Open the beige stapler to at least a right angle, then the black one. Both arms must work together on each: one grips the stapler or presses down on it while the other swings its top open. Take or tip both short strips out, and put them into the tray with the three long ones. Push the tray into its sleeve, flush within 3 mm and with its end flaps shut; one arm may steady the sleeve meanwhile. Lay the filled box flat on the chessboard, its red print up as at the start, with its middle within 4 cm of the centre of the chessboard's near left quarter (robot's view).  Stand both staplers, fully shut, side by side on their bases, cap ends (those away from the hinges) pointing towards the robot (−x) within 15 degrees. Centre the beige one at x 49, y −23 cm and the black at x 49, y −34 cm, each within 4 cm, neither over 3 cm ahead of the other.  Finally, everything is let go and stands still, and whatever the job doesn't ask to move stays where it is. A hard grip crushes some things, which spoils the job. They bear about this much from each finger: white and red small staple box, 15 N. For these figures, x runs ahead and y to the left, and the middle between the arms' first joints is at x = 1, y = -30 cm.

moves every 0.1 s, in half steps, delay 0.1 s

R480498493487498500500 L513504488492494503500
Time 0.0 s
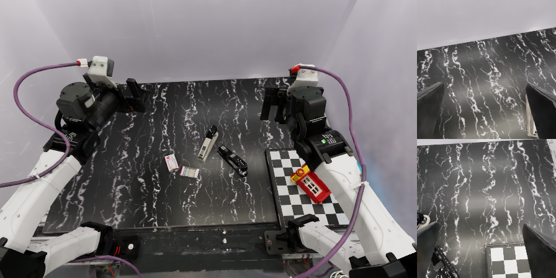C558 R552628367503532595600496499092 L446622373534513593594489467093

R462494486474496499500 L527506475482488508500
R448488481460494500500 L536508468474482512500
R449480477455494501500 L533496465470478514500
R458494472447498497500 L519494472465470513500
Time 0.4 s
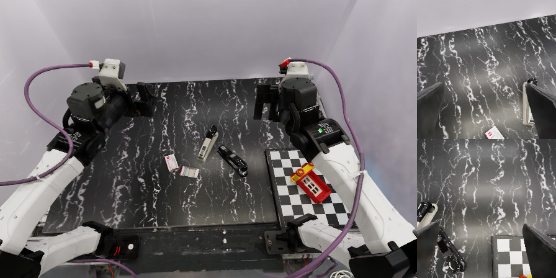C558 R543626367498545589600496505092 L452624369531524592595491470093

R462502462443496496500 L511506472459466514500
R453514457440496496500 L509516468456466515500
R448522450440494496500 L507522464456466515500
R464522456456496496500 L506524460454466513500
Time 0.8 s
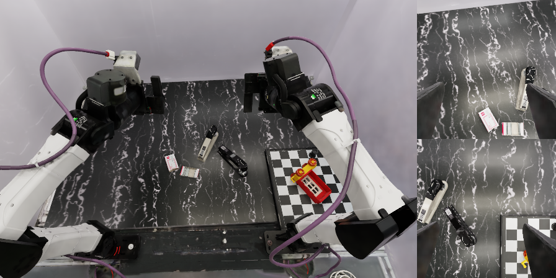C558 R535625366496566575600496509092 L458624366519543588598493483093

R484518460470498498500 L505522457456466512500
R503510469483502498500 L507522456454466511500
R506496481493502499500 L506524453455468509500
R502488491 L498520459465474507500
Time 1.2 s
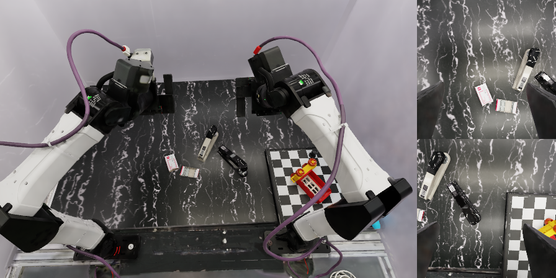C558 R533629362497575566599495511092 L463626362506562579600495496093

R500488494 L496518459474480506500
R500490497 L493512462480484504500
R498496499 L501502469486486504500
L505498475490488502500
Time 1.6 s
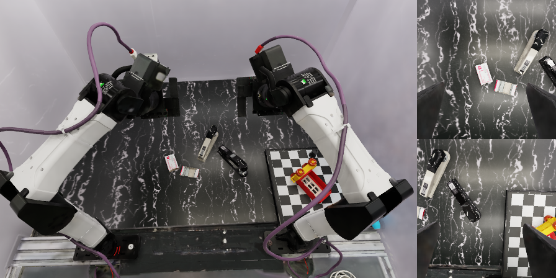C558 R533628361497575566599496510092 L464629358500571570600497504093

L505500478492488503500
L504502480492490503500
L504498483492490503500
L500494487496492502500
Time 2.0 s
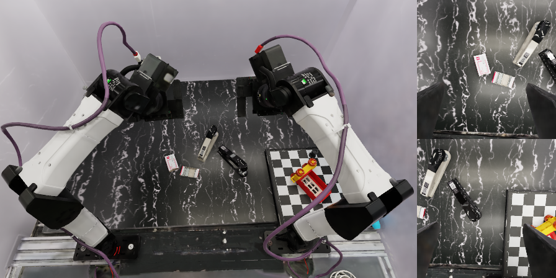C558 R533628361496575566599496510092 L466630356497575566600497507093

L498492490497494503500
L495492490
L497488495
L498488496
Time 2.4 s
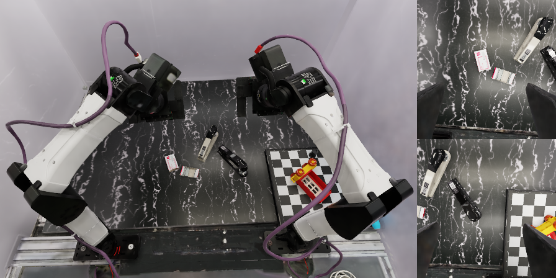C558 R533628361496575566599496510092 L465631355496577564600498509093

L500488497
L500490497
L497494497
hold
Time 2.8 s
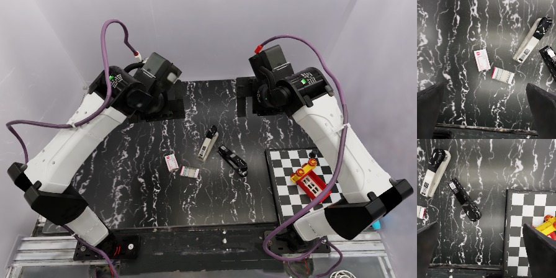C558 R533628361496575566599496510092 L466629354495576565600498509093

hold
hold
hold
hold
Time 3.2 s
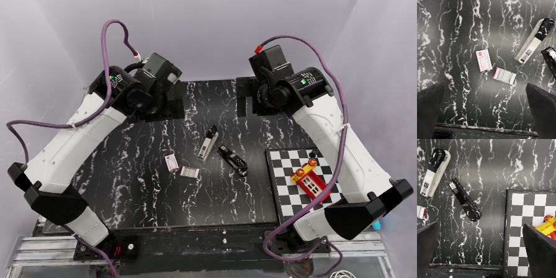C558 R533628361497575566599496510092 L465629354494576565599499510093

L516516503504506498500
L533532505508512499500
L544558507513520500493
L550566506517526499493
L538540509519524493495
L539530515525526490493
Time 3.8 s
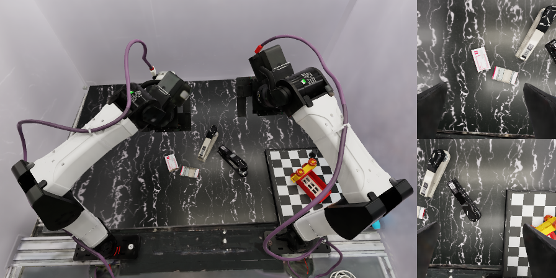C558 R533628361497575566599496510092 L471643353497576565600504501086

L544532519527528487493
L542538515525528490495
L546550514523530491492
L552550516525532490493
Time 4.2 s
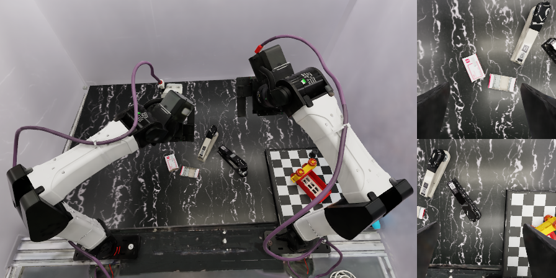C558 R533628361497575566599496510092 L474652354505571570600503491079

L551552515525534487494
L555552513523536486493
L559550514524536484493
L560546513524536481495
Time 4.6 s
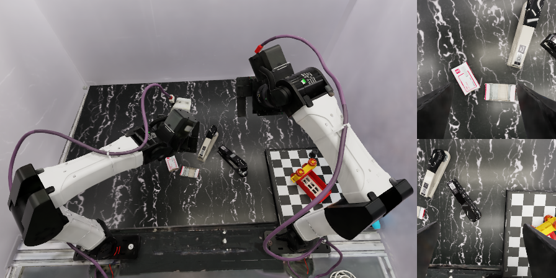C558 R533628361497575566599496510092 L478666355513566574598504479067

L562548511523536483500
L559544511521534481500
L559538511520530483500
L553538509516528485500
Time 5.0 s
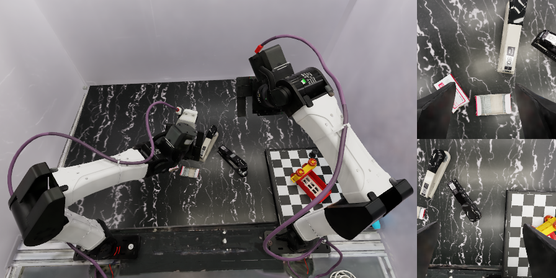C558 R533628361497575566599496510092 L483675356525560576595502468067

L546534505512524489500
L539526504511520491500
L533520502508516491500
L528520498507516492500
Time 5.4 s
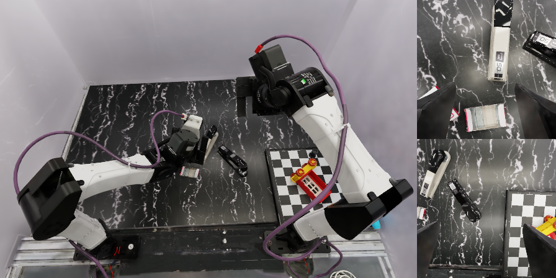C558 R533628361497575566599496510092 L487680357530556577593501463067

L522520495505514494500
L521522494504514495500
L521522494504514495500
L519524493503514497500
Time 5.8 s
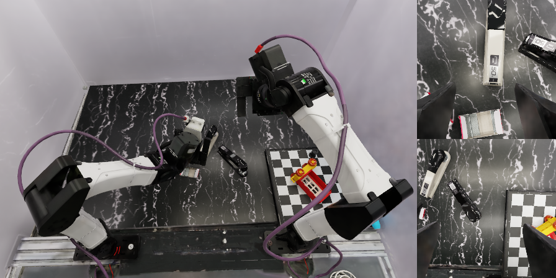C558 R533628361497575566599496510092 L489683357533555577592500461067

L515520492503512497500
L512514492503512497500
L511508491501510496500
L509506492500510497500
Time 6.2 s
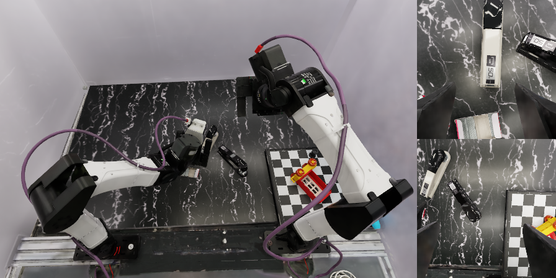C558 R533628361497575566599496510092 L489684357534554577592500460067

L508508491500510497500
L508506491500510497500
L507506492501508498500
L504502495501506498500
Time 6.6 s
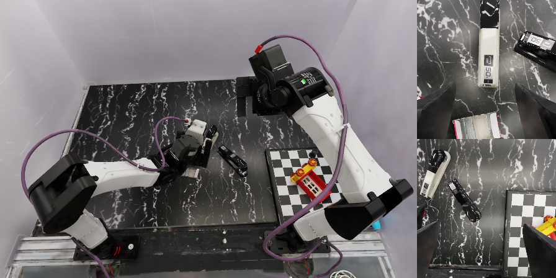C558 R533628361497575566599496510092 L490685357536554576591499458067

L504498498
L503496500
hold
hold
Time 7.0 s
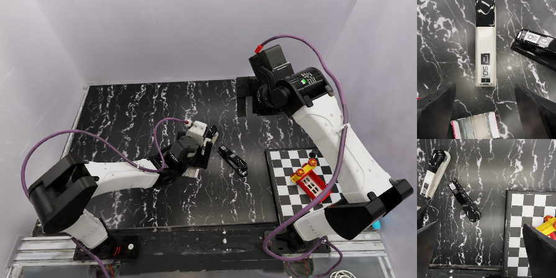C558 R533628361497575566599496510092 L491685356538553576590499456067

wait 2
L504514514
L511530528
L517546538
L516554546
L517528541
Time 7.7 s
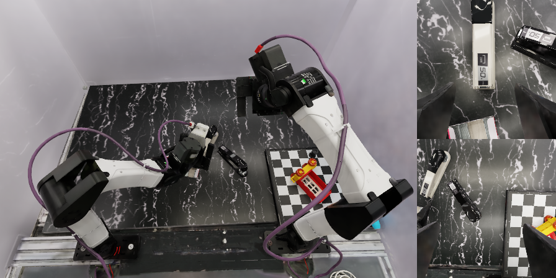C558 R533628361497575566599496510092 L492694358537556574589501455067

L517510538505498494500
L519500533508498491500
L518506528507498492500
L513512525505498494500
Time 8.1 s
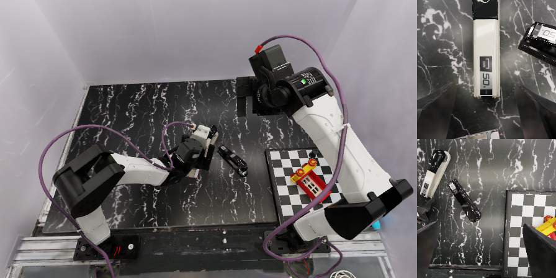C558 R533628361497575566599496510092 L492698360537556575590500456067

L509512521504498495500
L507508519504498495500
L504510517
L503512515
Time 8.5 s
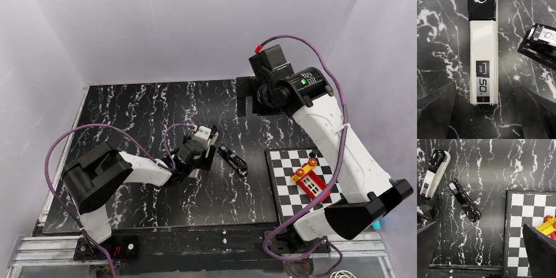C558 R533628361497575566599496510092 L493700362538554575590500456067

L500516513
L498518511
L497516510
L495512509
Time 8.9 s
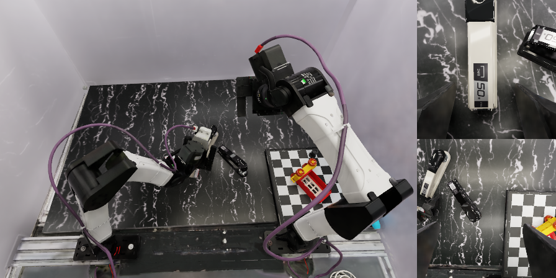C558 R533628361497575566599496510092 L494702362538553576590499456067

L493510508
L493508508
L493510508
L492510506
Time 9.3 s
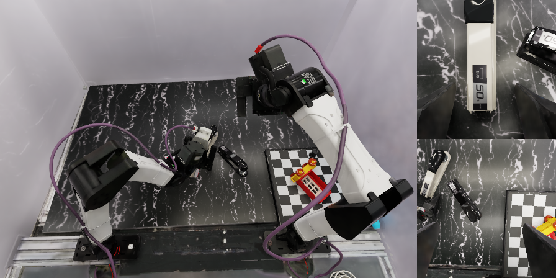C558 R533628361497575566599496510092 L494702362538553576590499456067

L493510505
L497506503
L497502503
hold
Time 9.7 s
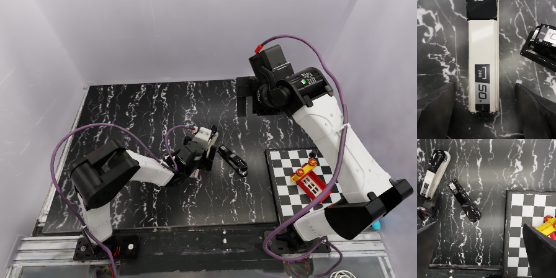C558 R533628361497575566599496510092 L494703363537554576590499456067

hold
hold
hold
hold
L501498498500502500460
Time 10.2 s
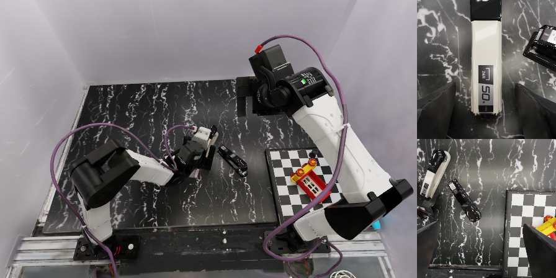C558 R533628361497575566599496510092 L493703363537554576590499457067

L501498498500502500460
L501498498500502500460
L500498500500500500467
L500498500500500500467
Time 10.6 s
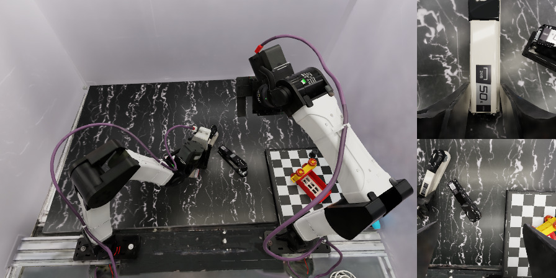C558 R533628361497575566599496510092 L493703363537554576590499456034

L500498500500500500467
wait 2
L500488500
L500478500
L500464500
L500450500
L499426507
